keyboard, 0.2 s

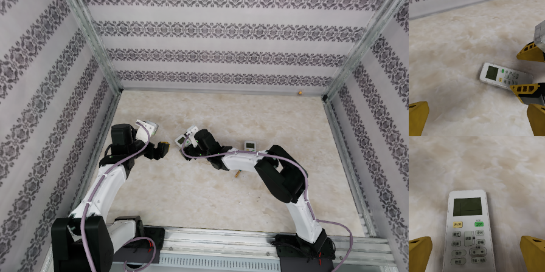R -65 826 480, -54 59 60, 74 -1 67, 81. L -197 716 436, 39 59 71, 88 -1 -47, 92. Camera 872, -1 85 53, 100 1 0

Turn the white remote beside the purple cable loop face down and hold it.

R> d26 r9 s4 e6 z7
